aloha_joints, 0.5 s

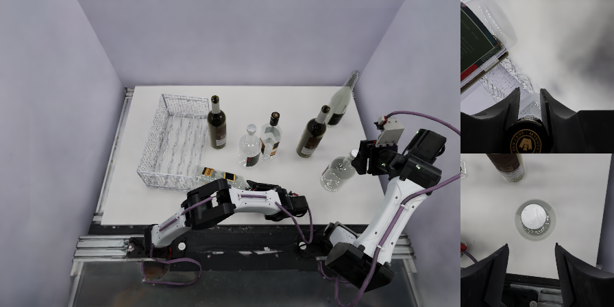R joints -38 56 72 -68 -31 -34, 212 -375 262, 73 10 -68, 13 -99 -1, 55. L joints -78 130 94 -58 -51 15, 216 -36 53, 75 20 -63, -66 18 -73, 26. Camera -158 46 961, 49 -1 -87, -1 -100 0
[-1.363, 2.271, 1.646, -1.010, -0.884, 0.261, 0.31, -0.657, 0.986, 1.252, -1.182, -0.549, -0.587, 0.65]

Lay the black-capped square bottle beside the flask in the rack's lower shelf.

[-1.359, 2.290, 1.622, -1.003, -0.873, 0.269, 0.00, -0.657, 0.986, 1.252, -1.182, -0.549, -0.587, 0.66]
